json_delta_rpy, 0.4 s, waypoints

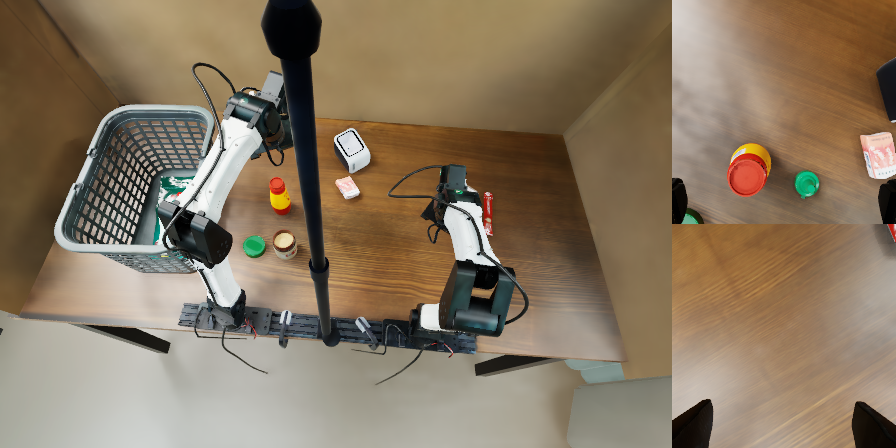R 300 -304 124, 34 -23 -91, -55 -83 0, 69. L 389 163 292, 50 9 -86, 37 -92 11, 88. Camera -194 -28 988, 47 3 -88, 9 -100 2

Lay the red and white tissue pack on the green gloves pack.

{"right": {"position": {"x": -0.3, "y": -0.1, "z": 0.1}, "rotation": {"roll": -0.1, "pitch": 0.0, "yaw": 0.0}, "grip": 0.69}, "left": {"position": {"x": 28.0, "y": -115.5, "z": -98.2}, "rotation": {"roll": 1.2, "pitch": 0.7, "yaw": 5.9}, "grip": 0.85}}
